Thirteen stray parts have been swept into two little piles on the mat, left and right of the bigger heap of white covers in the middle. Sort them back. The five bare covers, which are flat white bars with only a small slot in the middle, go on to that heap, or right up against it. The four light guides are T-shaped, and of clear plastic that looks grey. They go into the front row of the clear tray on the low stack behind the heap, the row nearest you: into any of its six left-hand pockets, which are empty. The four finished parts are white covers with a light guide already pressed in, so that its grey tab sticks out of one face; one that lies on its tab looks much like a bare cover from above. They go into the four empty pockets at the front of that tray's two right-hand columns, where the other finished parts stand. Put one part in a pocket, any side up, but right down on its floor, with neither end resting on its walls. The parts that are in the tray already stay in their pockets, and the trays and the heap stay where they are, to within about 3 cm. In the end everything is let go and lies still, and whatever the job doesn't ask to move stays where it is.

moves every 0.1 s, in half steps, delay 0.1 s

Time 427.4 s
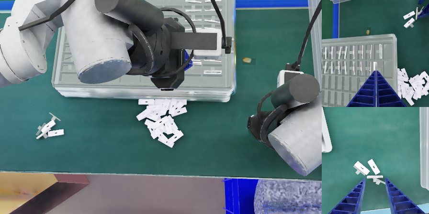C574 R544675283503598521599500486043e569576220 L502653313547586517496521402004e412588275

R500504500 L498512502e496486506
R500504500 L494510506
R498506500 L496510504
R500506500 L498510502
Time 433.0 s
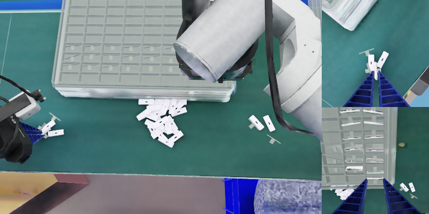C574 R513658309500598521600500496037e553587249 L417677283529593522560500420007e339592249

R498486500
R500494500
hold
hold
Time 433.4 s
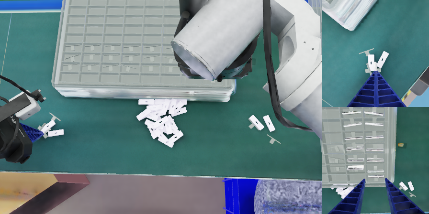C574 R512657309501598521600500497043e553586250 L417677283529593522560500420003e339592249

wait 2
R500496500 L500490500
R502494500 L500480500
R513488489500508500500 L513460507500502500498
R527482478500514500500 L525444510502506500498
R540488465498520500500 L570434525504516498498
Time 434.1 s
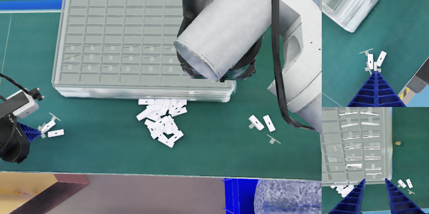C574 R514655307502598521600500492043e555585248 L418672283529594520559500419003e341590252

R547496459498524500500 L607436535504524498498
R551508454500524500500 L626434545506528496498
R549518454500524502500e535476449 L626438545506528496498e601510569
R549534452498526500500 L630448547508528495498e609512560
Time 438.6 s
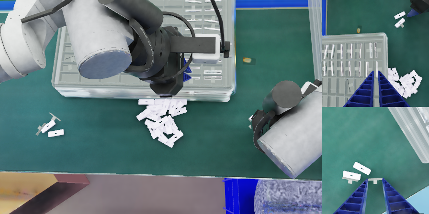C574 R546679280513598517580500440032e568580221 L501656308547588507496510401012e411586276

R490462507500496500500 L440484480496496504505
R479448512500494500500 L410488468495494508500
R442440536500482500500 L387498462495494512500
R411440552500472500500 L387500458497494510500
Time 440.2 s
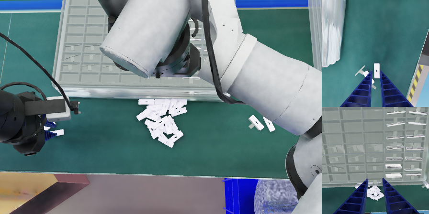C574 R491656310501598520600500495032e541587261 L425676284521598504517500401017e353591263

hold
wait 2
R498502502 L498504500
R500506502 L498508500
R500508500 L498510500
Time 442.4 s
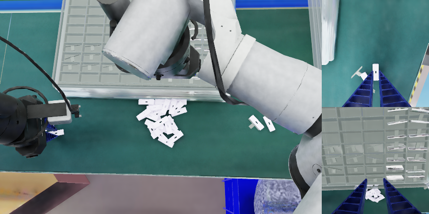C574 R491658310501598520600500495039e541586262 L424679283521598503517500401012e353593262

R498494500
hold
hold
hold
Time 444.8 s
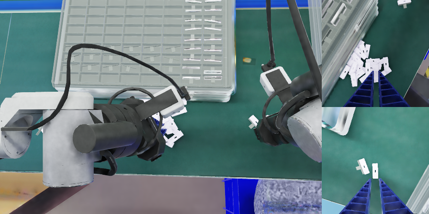C574 R545675285492598519593500536019e569570224 L487670284542588522547500412011e395608266

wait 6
R500504500 L500504500
R500508500 L500506500
R500510500 L500508500
R500512498 L500508502
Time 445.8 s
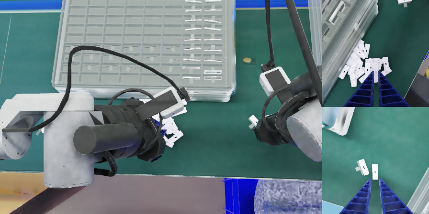C574 R545676285492598519593500537019e569571224 L487671284542588522548500412011e395608266

R500510498 L500510500
R500510498 L502510500e501490508
R500510500 L502508498e501488510
R500508500 L498504502
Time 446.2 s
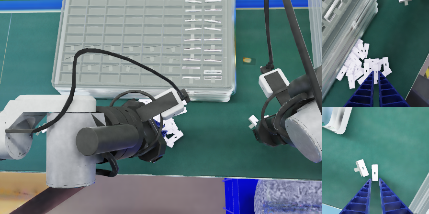C574 R545678285492598519593500537019e569572224 L487673284542588522548500412011e395608267

hold
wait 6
R500498500
hold
R500498500500500500489 L500492500500500500508
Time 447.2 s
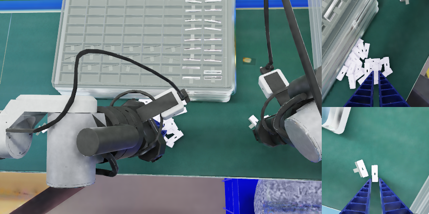C574 R545679285492598519593500536019e569573224 L487673284541588522547500412011e395607267

R500498500500500500489 L500484500500500500508
R500498500500500500494 L502486500500500500505
L502494502
hold
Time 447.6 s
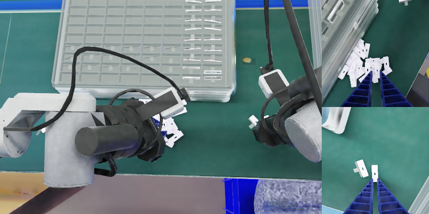C574 R545679285492598519593500536011e569573224 L487672284541588522547500412017e395606268

hold
L502496500
L502496500
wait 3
R504488498 L500492498500500500522
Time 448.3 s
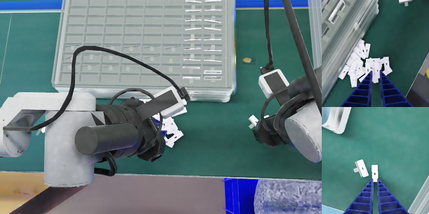C574 R545679285492598519593500537010e569572224 L487672284541588522548500412017e395606268

R508476495 L498484500500498500522
R506478496 L472484502490478501513
R498486498 L446490504482460503500
R472480496 L422496504474442504500
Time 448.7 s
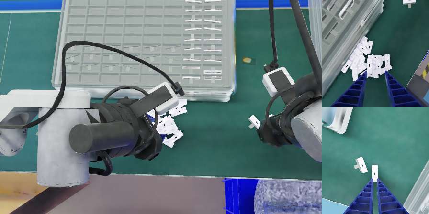C574 R546675285492598519593500537010e569569223 L485669284539589522553497415038e395606268

R450472496 L406498503470430504500
R421470496 L398502503472424506500
R405474495 L400502501476422508500
R391486494 L400500501478422508500
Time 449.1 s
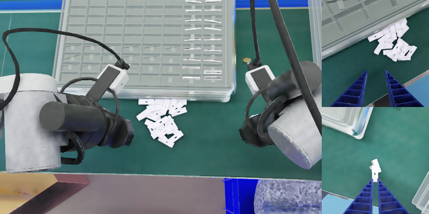C574 R535670284493598519594500535011e569570225 L464669285523595520591487460039e385609265

R395496493 L400500503483422509500e453498493
R395500489 L398502503487420509500e452492495
R395500491 L398500505491422511500
R395504491e457580543 L398502501493420511500
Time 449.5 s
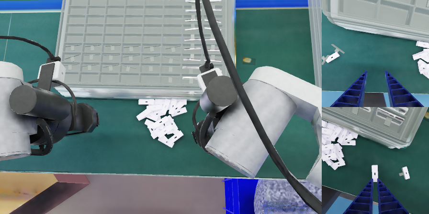C574 R514668282493598519594500535011e564580232 L442669285505598516598491520039e377610263

R397508491e447580544 L398504501497420512500
R413512494 L402522501501424512500e453496483
R431514495 L406538503503428512500
R464512497 L436538499503452510500
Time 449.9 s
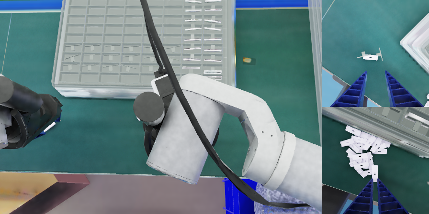C574 R495670281492598520593500536011e556593241 L422671286489598513571499571039e369611259

R486508497 L462528499500474506500
R500506500 L484512499500490502500e484486507
L492504501e487482511
hold
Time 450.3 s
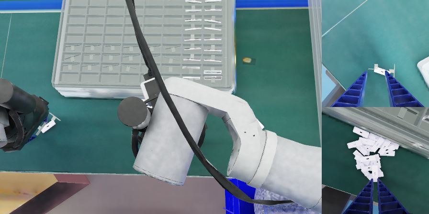C574 R492671281492598519593500537011e553596242 L415676286483598511557500582039e365611257

hold
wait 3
R500504500 L500504500
R500508500 L500508498
R500510500 L500510498500502500500
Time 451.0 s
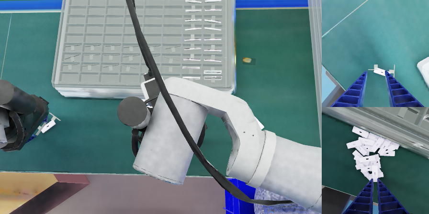C574 R492672281492598519593500536011e553597242 L415676286483598512557500582039e364610258

R500510500 L500510498e487472521
R500510500 L500508500500504500500e486464527
R498510500 L496506504502506502500
R498506500 L498506500
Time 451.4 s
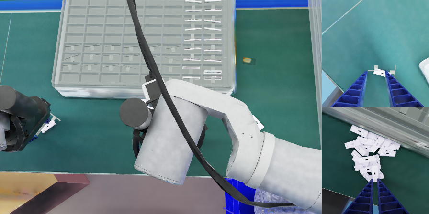C574 R492674281492598519593500536011e552597242 L415678286484598512559500581039e363606260

Le497484510
Le497484510
hold
hold
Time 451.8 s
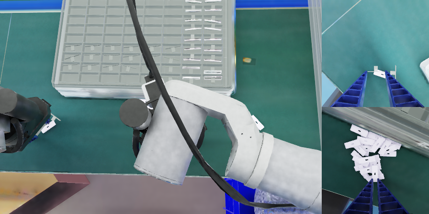C574 R492674281492598519593500536011e552598242 L415678286484598513560500580039e362604261

R500492500500500500508 L500500500500500500488
R500484500500500500508 L500500500500500500488
R500486502500500500505 L500500500500500500492
R502494502 L500500500500500500495e499486510
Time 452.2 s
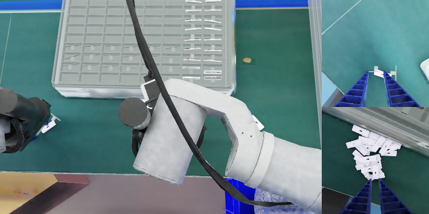C574 R491673281492598519593501536017e552597242 L415678286484598512560500580032e362604262

R504498502 L500500500500500500495e499486510
R504498502 L498500500500500502495
R502498502 L500500498500500500505
hold
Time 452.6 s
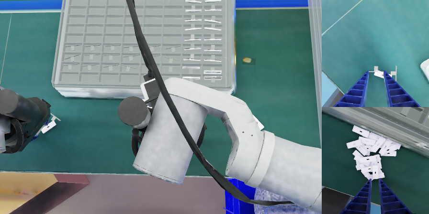C574 R492673281492598519593501537017e552597242 L415678286483598512560500580032e362603263

hold
hold
hold
hold
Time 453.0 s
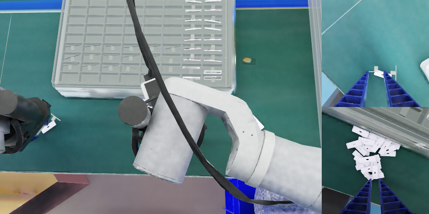C574 R492673281492598519593501536017e553597242 L415678286483598513560500580032e362603263

hold
R510492501500508500525 L500484502
R520484503500516500525 L502468502
R553484508496540498514 L516432521500518498500
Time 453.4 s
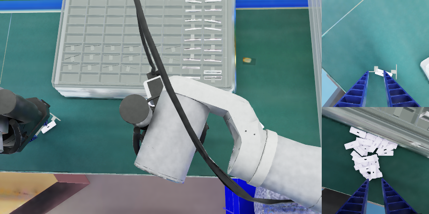C574 R493671281493598519595500532034e553596242 L415676285483598512560500580032e362600264

R579488512494562500500 L528406534498536498500e510424549
R600496519496576498500 L544396557502554498500e518408557
R601500517496580498500 L549402567502566498500
R603502517500578498500 L551438567502566498500
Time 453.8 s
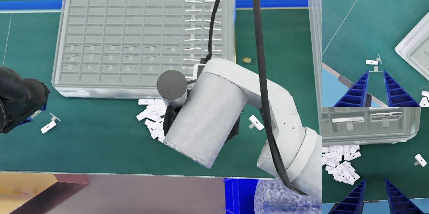C574 R510669284502599517599500486041e558592237 L422659293489598514582501557032e365589272

R604504519502580498500 L555470568504566498500
R597520515504576498500 L552498558502564500500e536470522
R595534515504572496500 L546512559504560502500e535478518
R565532507502548498500e497520480 L529514542504540502500
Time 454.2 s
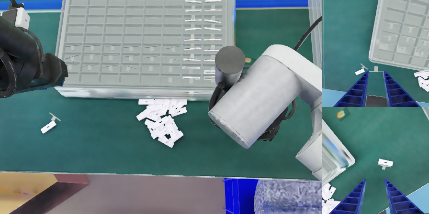C574 R530672288513598515576500434041e562590231 L433653306499598520599499511032e371581277

R534524506502526500500e495522486 L516514521502520502500
R510514499500512500500 L507508510500508500500
R504506500 L502502504
hold
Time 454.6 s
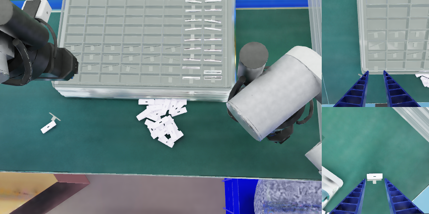C574 R538675289517598513562500422041e562592229 L436655310501598521600500496032e374581278

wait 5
R498504500 L502504500
R498506500 L504508500
R498508500 L504510498
R500508500 L502510498
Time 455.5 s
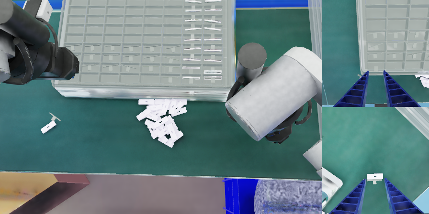C574 R537676289517598513562500422041e561593229 L436656310502598521600499496032e375581278

R500510498 L500510498
R500510498 L500512500
R500510498 L500512500
R500510500 L500512498
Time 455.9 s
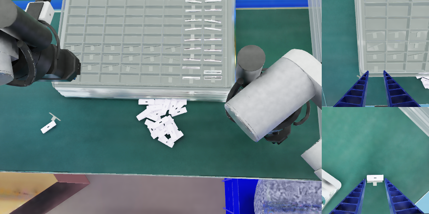C574 R537678289517598513562500422041e561594229 L436658310502598521600499496032e375582278

R500508498 L500508498
R500504498 L500504498
hold
hold
